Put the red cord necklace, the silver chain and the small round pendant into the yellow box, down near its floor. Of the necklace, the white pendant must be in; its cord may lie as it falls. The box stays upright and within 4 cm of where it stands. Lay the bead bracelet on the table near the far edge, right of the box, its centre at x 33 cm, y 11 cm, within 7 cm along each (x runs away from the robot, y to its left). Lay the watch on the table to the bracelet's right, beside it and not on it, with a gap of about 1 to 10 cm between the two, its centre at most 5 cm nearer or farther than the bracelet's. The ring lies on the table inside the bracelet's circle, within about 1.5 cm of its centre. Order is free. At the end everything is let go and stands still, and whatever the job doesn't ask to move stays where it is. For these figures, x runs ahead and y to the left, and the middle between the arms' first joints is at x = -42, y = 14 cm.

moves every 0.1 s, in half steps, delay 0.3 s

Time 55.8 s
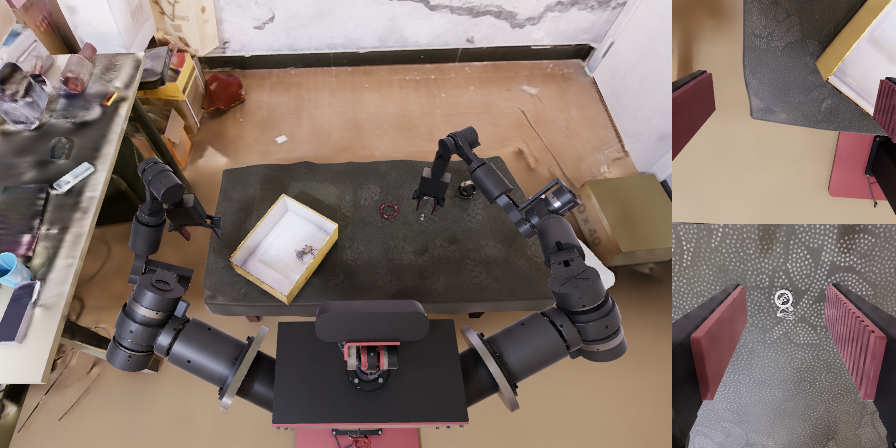C562 R574820440500600500595500468045e622727376 L390771388501600502600498506087e364744347

R496518492500498500480
R499524491500498500486
R499524491
R500514494
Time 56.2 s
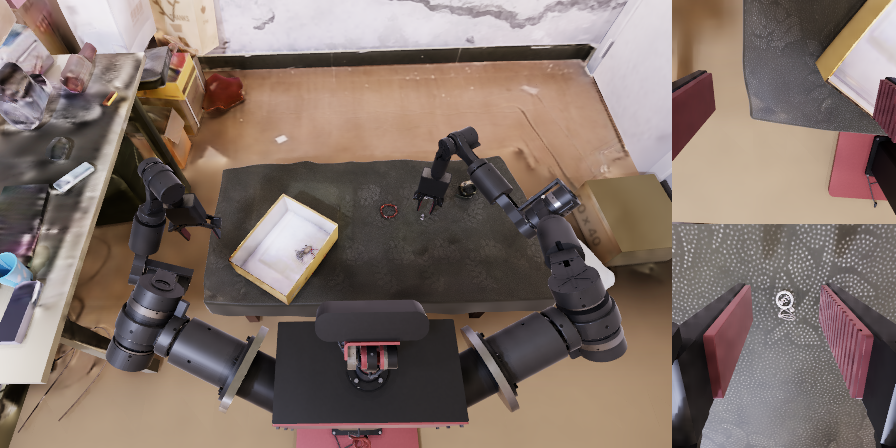C562 R574821440500600501595500468031e622727375 L390771388501600502600498506087e364744347

R500514494
R498518495
R498514495
R499514497
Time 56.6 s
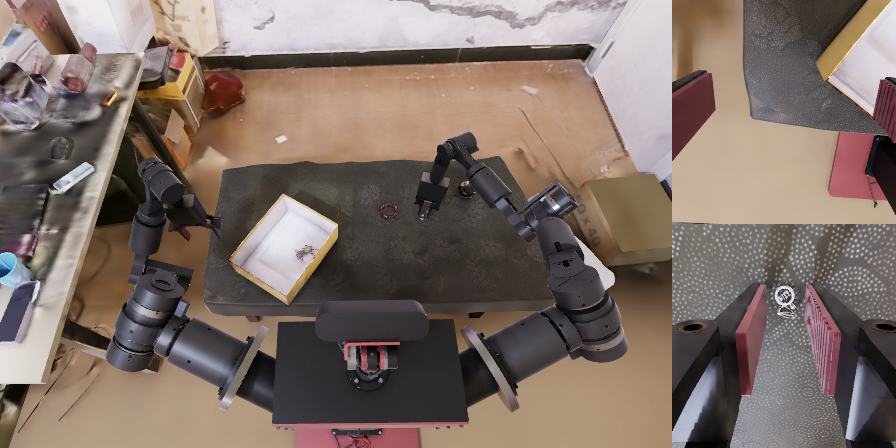C562 R573825439500600501595501468023e622729374 L390771388501600502600498506087e364744347

R501516498
R501510498
R500506500
R500506500
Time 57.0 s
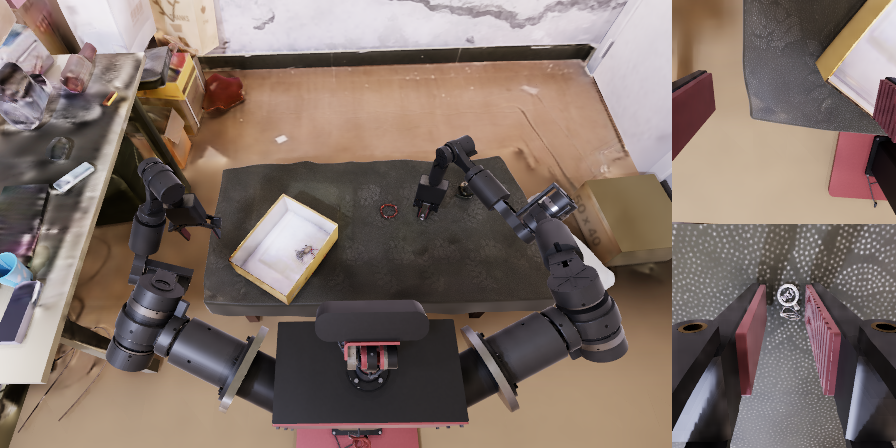C562 R573828438499600501595501468023e621730374 L390771388501600502600498506087e364744347

R500502500
R500496500
R500498500500498500486
R500500500500498500486
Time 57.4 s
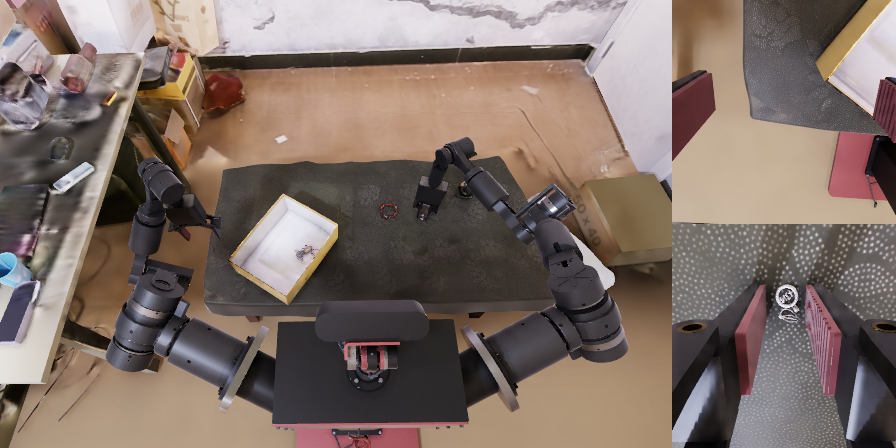C562 R573829438499600501595501468023e621730373 L390771388501600502600498506087e364744347

R500500500500500500490
hold
hold
hold
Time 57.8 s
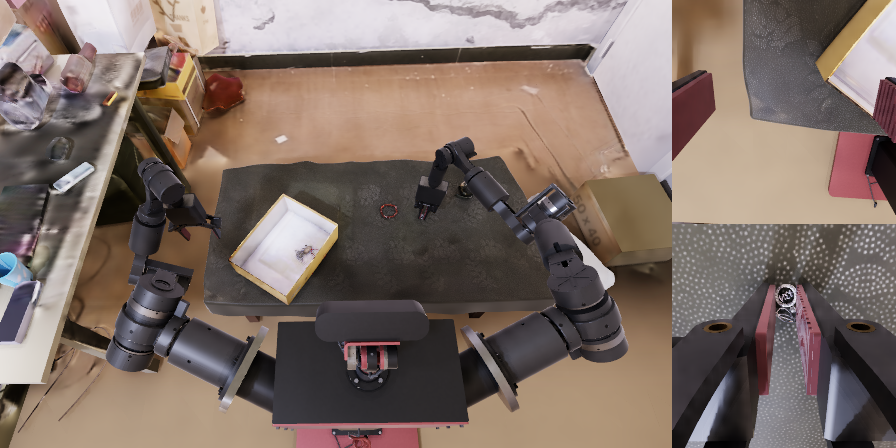C562 R573829438499600501595501469012e621730373 L390771388501600502600498506087e364744347

R502488501
R500478500
R500474500
R500474500
R499484502
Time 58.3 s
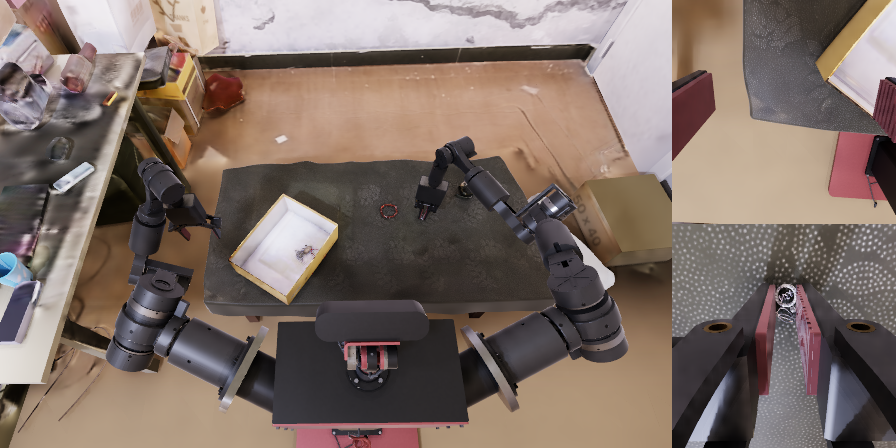C562 R573828438500600501595500469012e621730374 L390771388501600502600498506087e364744347

R499496502
hold
hold
hold
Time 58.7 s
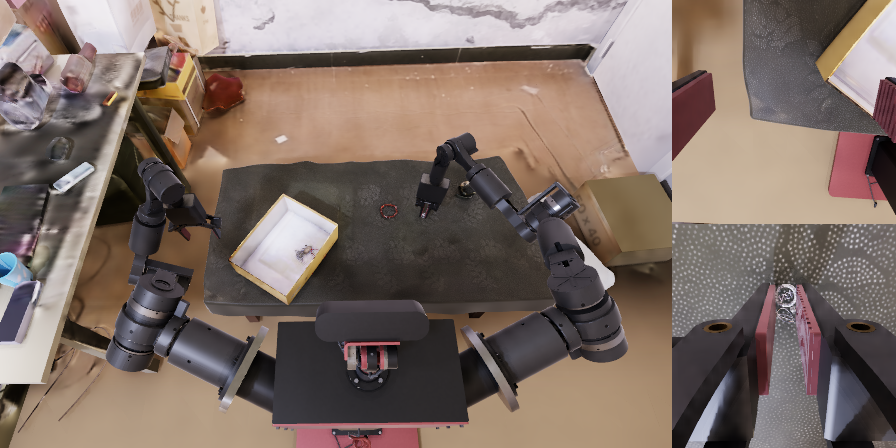C562 R573824437500600500595500469012e622729374 L390771388501600502600498506087e364744347

R475494499501494503500e489498502
R401474497504476506500e450494509
R310444489509456510500e399484514
R237410473515438512500e357470511
R199382450521424512500e333454502
R315422463514456507500e396466498
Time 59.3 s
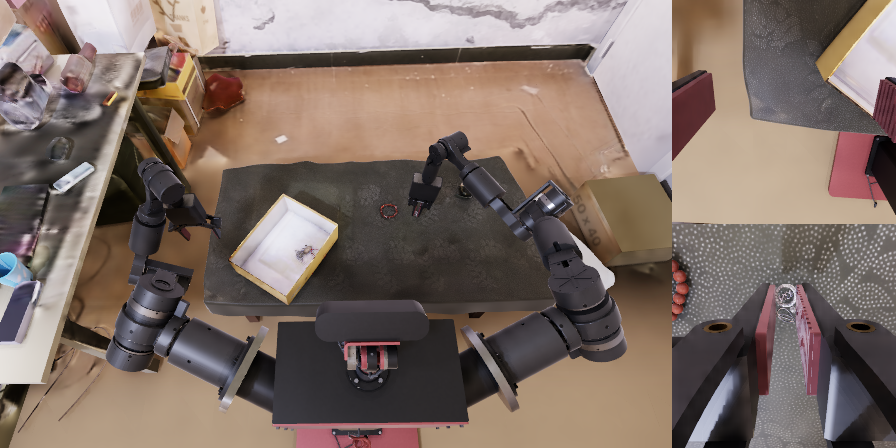C562 R560821437497600502598503481012e615727375 L390771388501600502600498506087e364744347

R321412447516454504500e396458487
R275378416525432501500e361438472
R255358390530430505500e357432460
R319386401527444502500e394444458
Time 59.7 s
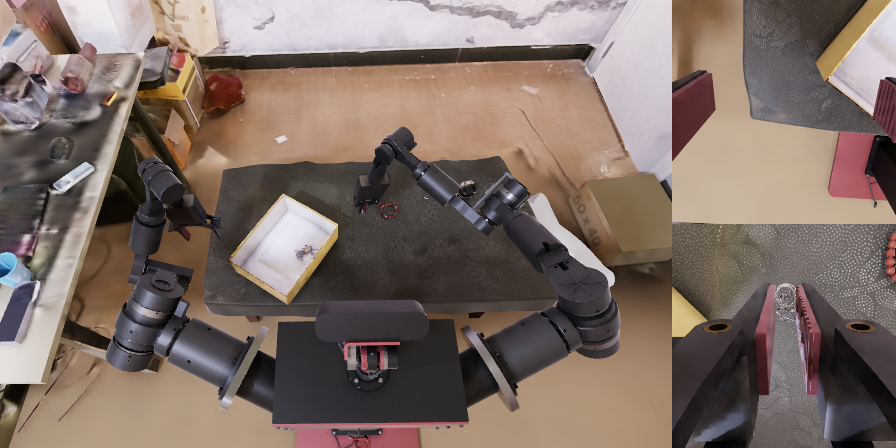C562 R512802429488599511597509524012e589720375 L390771388501600502600498506087e364744347

R395432433517466500500e435464469
R459474472506488500500e475484487
R493494495
hold
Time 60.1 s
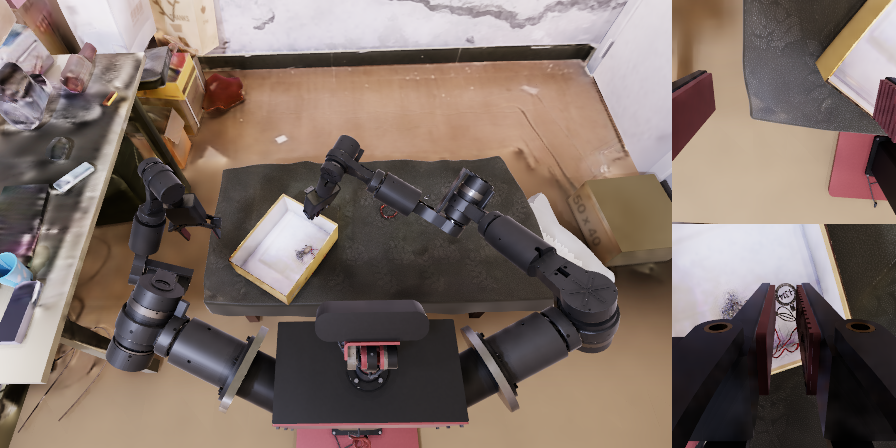C562 R471777410479595522577502564012e566709369 L390771388501600502600498506087e364744347

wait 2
R495522502e500508496
R489578507e495524485
R486642508497502501500e493544474
R495684502e492554465
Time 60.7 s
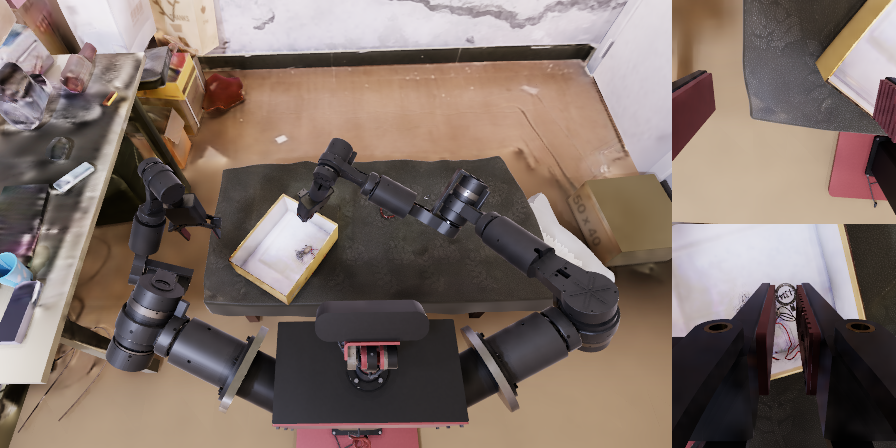C562 R468776409479595523575501566012e563708367 L390771388501600502600498506087e364744347

R509692493e492556463
R516666485501498498500e494548466
R516608485e496530475
R508544490e498512489
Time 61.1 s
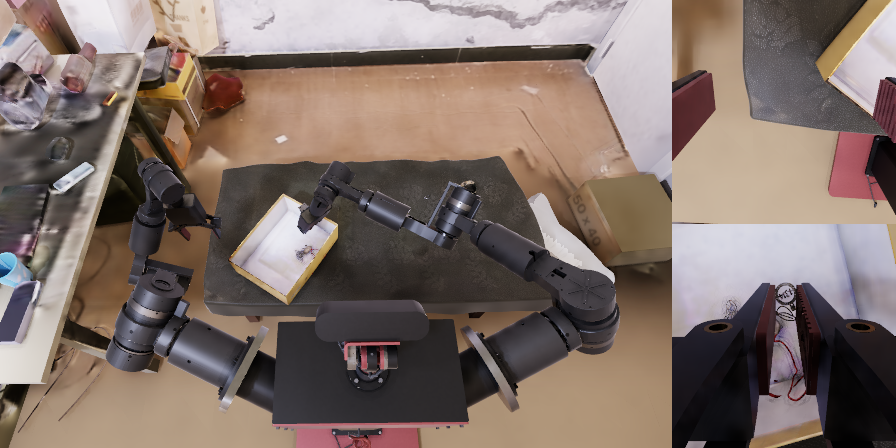C562 R466805411478595523575502566012e561716362 L390771388501600502600498506087e364744347

R503510499
hold
hold
hold
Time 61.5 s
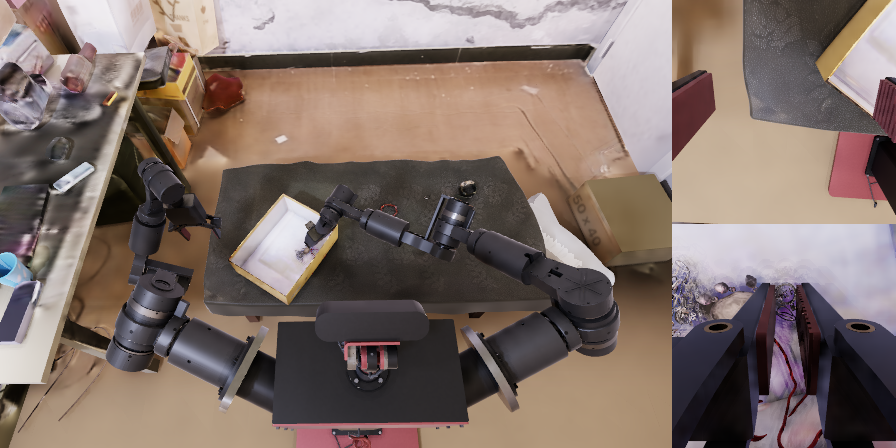C562 R469825409479595523575501566012e561722358 L390771388501600502600498506087e364744347

R500500500500500500538
R500500500500500500538
R500500500500500500528
R500500500500500500509
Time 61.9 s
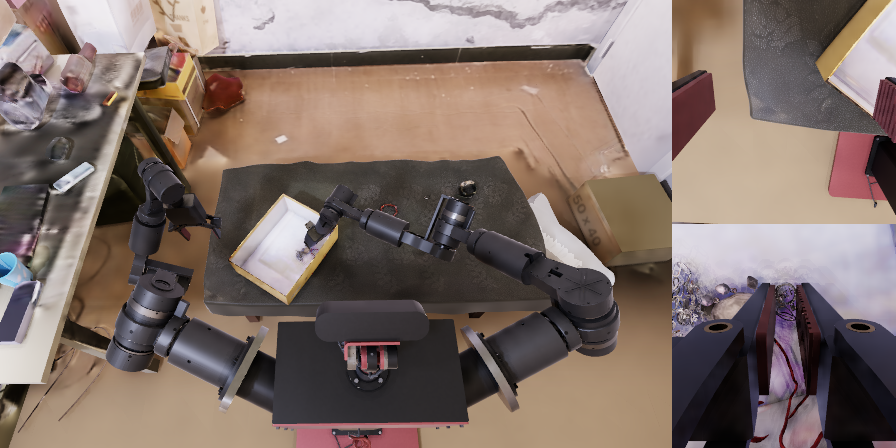C562 R468825409479595523575501566016e561722358 L390771388501600502600498506087e364744347

hold
hold
hold
hold
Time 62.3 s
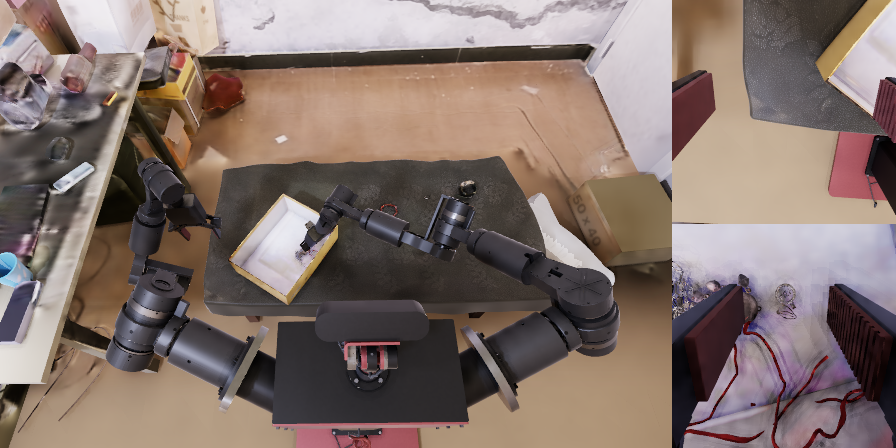C562 R468825409479595523575501566048e561721358 L390771388501600502600498506087e364744347

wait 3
R497478501e499494504
R492420505e505480517
R487358506e508466531
R494326504e510456536
R506336502e512458532
R508388501e509472522
R504452501e503486510
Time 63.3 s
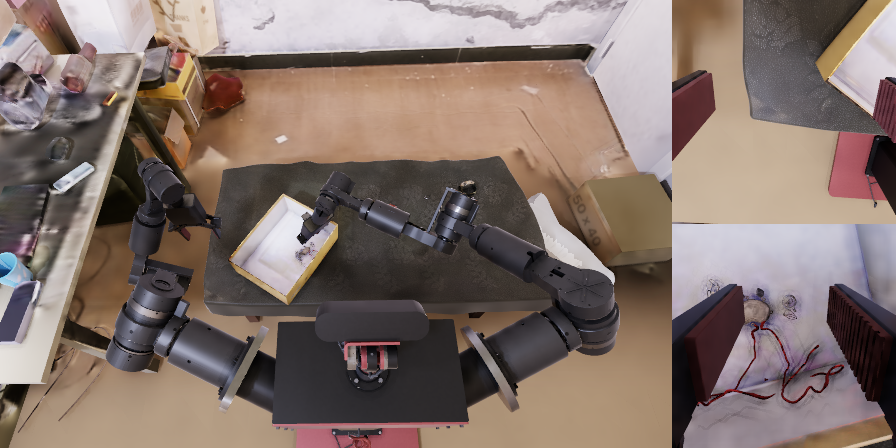C562 R467805408479595523575500566048e562718362 L390771388501600502600498506087e364744347

R500490500
hold
hold
hold
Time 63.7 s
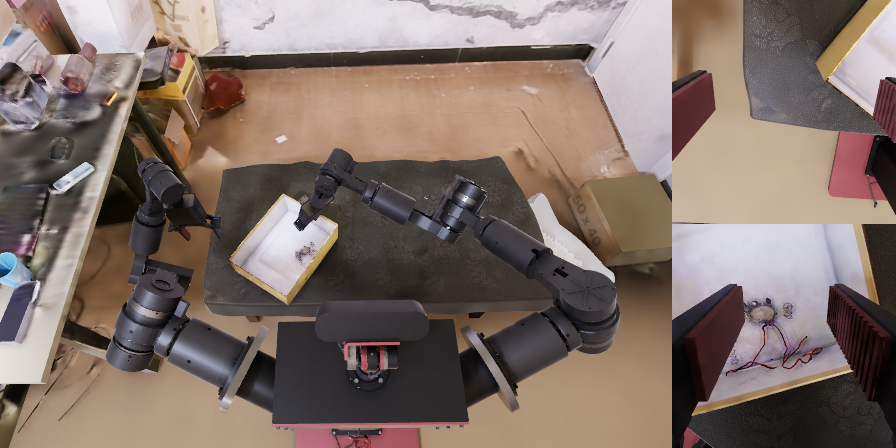C562 R468785408478595523574501567048e564712366 L390771388501600502600498506087e364744347

R509504510500506500500e502500501
R534516536496520499500e512502509
R570532569492538499500e526506516
R607546597491554501500e544512525
R642560617489568500500e557514530
R676568625488578498500e563512532
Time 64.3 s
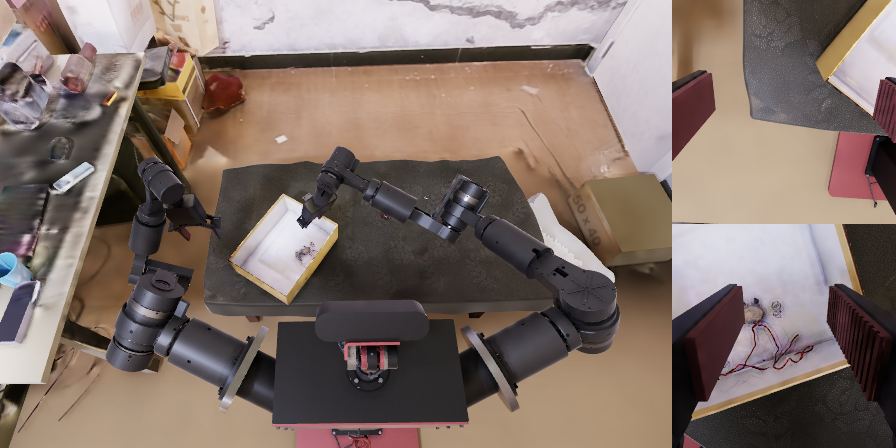C562 R473788413481595523581502558048e566713367 L390771388501600502600498506087e364744347

R701570624490586498500e570512530
R718570613492590497500e578514531
R731568596493588495500e578510527
R733560580495586496500e577508522
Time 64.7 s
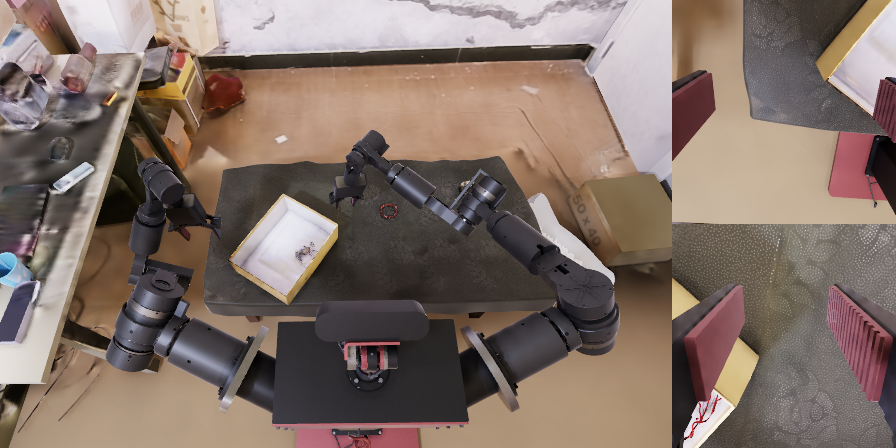C562 R504800437493597522600506508048e577715373 L390771388501600502600498506087e364744347

R723550561497580497500e574506519
R702540541498570495500e565502514
R669532527500558494500e554500509
R627522515501542496500e540500506
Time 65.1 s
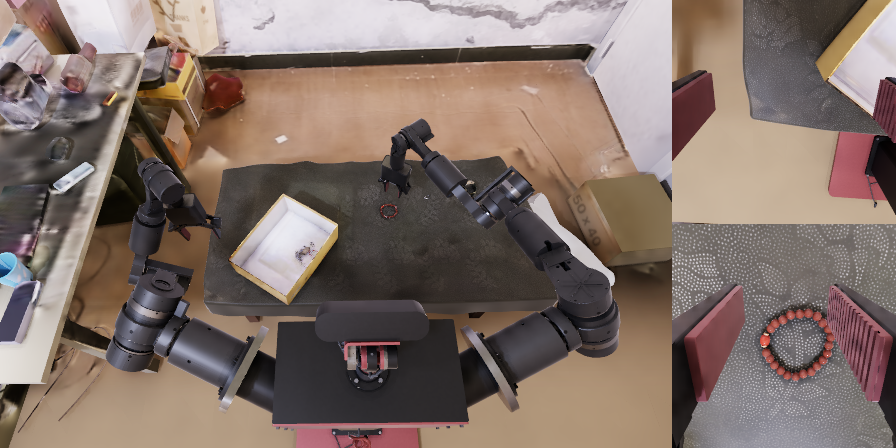C562 R550813457508598517583503444048e593717378 L390771388501600502600498506087e364744347

R576512507501524498500e525500503
R529504502498510499500e504498501
R506500500
hold
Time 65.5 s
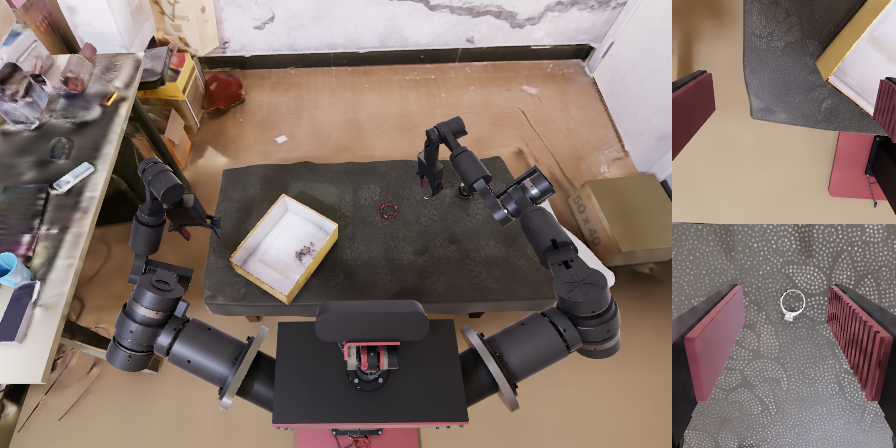C562 R582820462517598512556501417048e603718380 L390771388501600502600498506087e364744347

hold
hold
R496510500500496500484
R494520498499494502484
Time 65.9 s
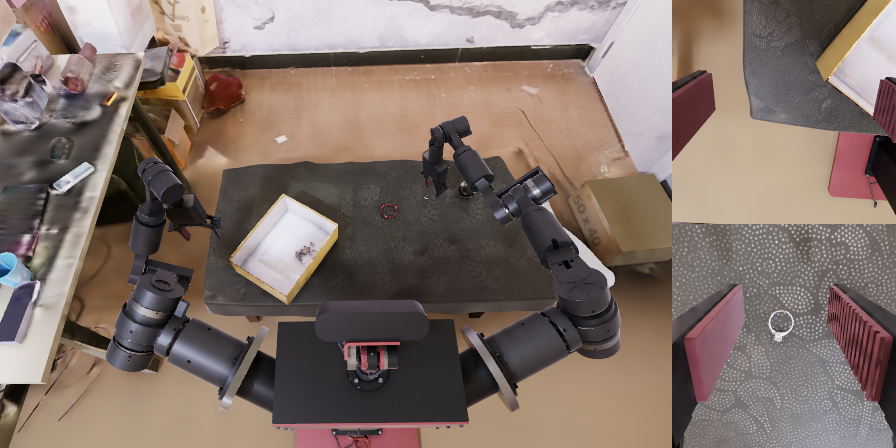C562 R585820462517598511553500415048e604718381 L390771388501600502600498506087e364744347

R493522495499494504489
R493522495499494504500
R494514498
R494514498497498501500
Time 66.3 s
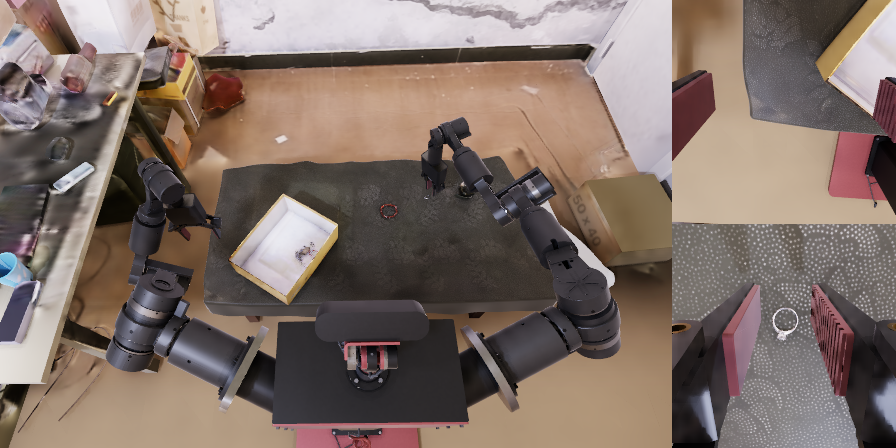C562 R584822462516598512556501417029e603718380 L390771388501600502600498506087e364744347

R494516498497496501500
R494512498
R496512499
R498514499
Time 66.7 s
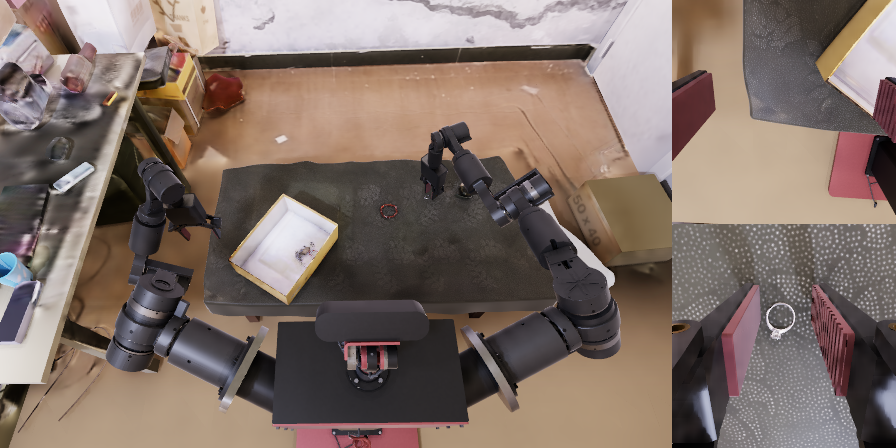C562 R583826461514598511558500419030e602718380 L390771388501600502600498506087e364744347

R498510499
R500506500
R500506500
R500504500500498500496
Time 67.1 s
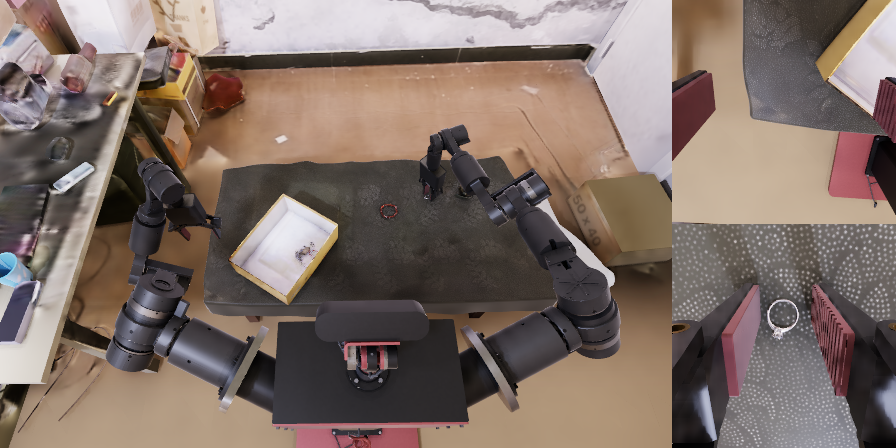C562 R582829461514598510559500419030e600718380 L390771388501600502600498506087e364744347

R497500501
R499498502502500501491
R500498500500500500494
R501500498500500500489
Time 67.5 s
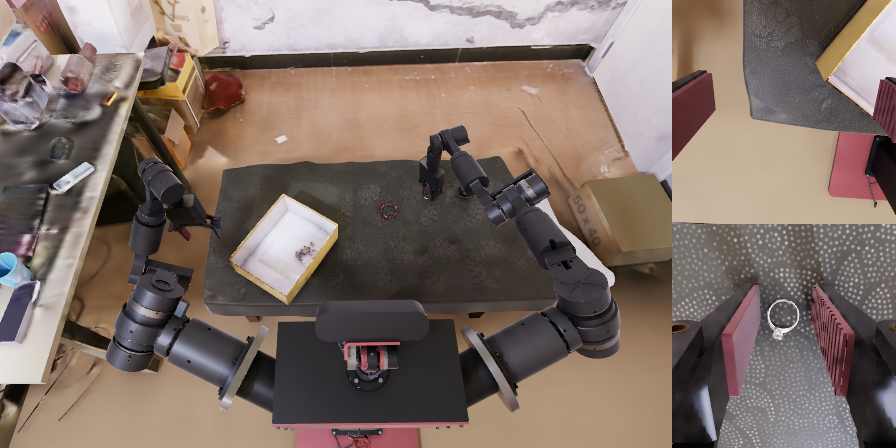C562 R582829461514598511559500420029e599717380 L390771388501600502600498506087e364744347

R499498502502500501493
R500500500500500500495
Re496496500
hold
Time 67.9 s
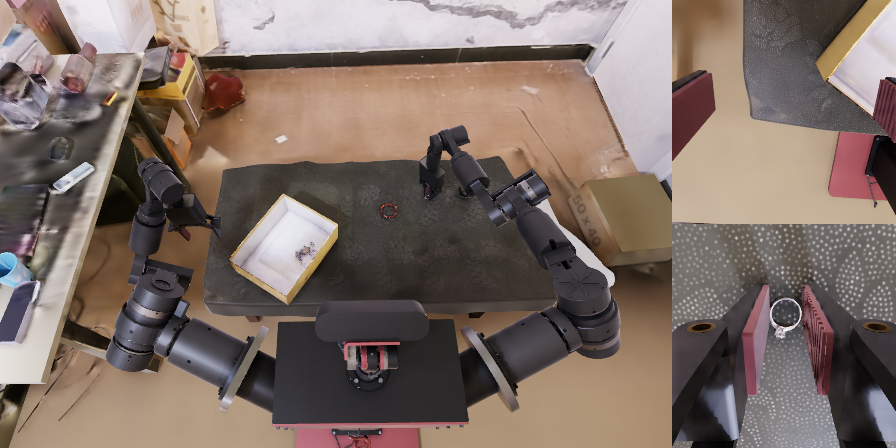C562 R582829461513599511559501420018e600718380 L390771388501600502600498506087e364744347

R499500502500500500506
R500490500
R500478500
R500474500
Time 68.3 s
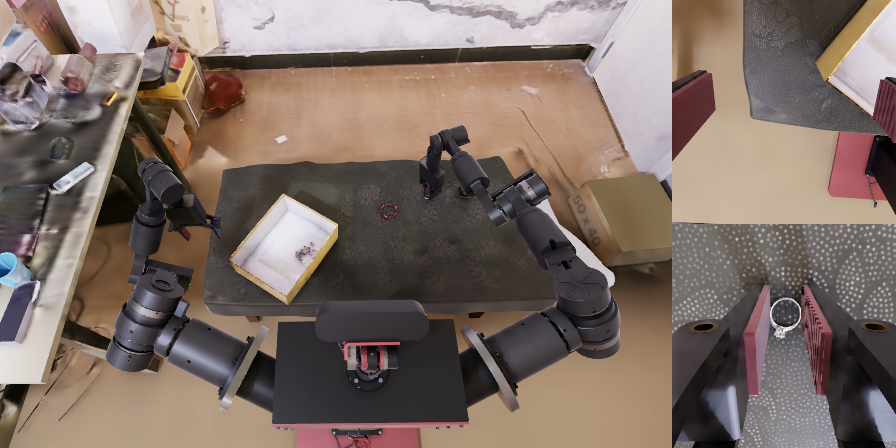C562 R582829461514598511559501419018e600718380 L390771388501600502600498506087e364744347

R502474501
R500484500
R500496500
hold
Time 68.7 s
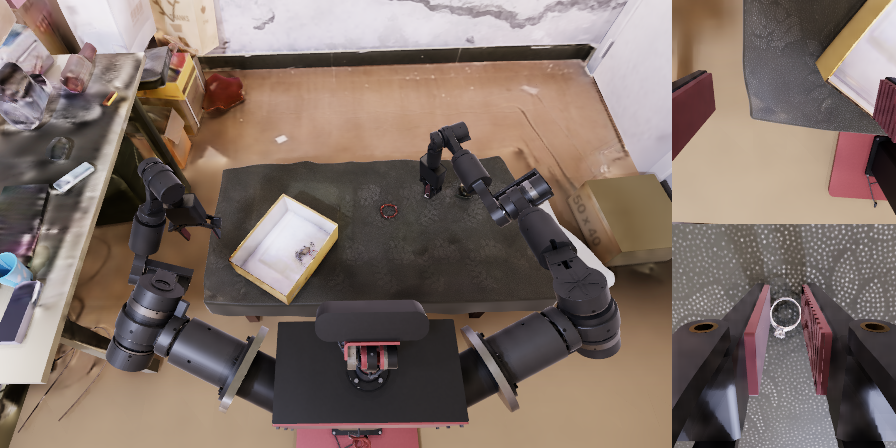C562 R582825461513599511559501419018e602718380 L390771388501600502600498506087e364744347

hold
R496498505502496501500e503502499
R486500516504484500500e503506497
R471502527509468499500e502510494
R452500538513456500500e507516492
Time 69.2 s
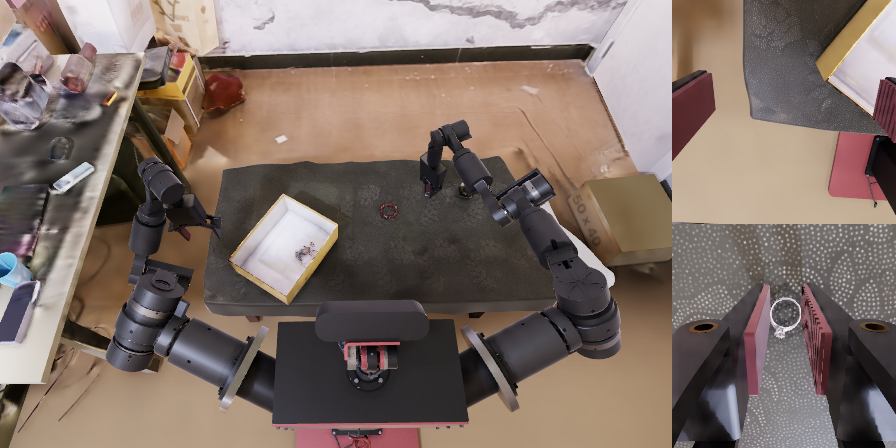C562 R581823461513599511560501420018e603719380 L390771388501600502600498506087e364744347

R433498541517446500500e508518490
R418494542520438499500e510522489
R406494535520430497500e509524488
R394490527522430498500e509524486
